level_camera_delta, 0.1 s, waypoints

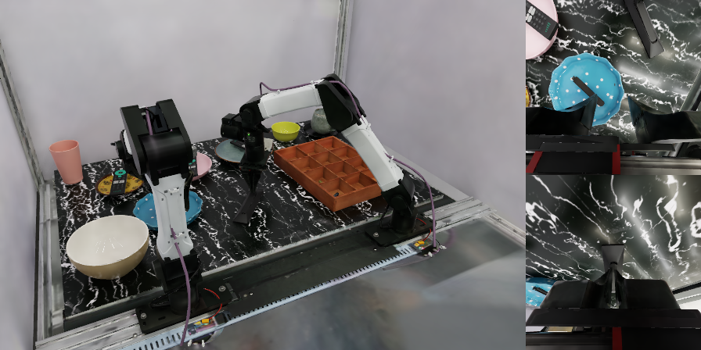R -29 662 1054, 4 99 14, 97 0 -26, 3. L -230 623 923, 49 70 51, 74 -1 -68, 61. Camera 705, 0 51 86, 100 0 0

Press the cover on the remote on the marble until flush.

R502502502501501501500 L500500501500499500501
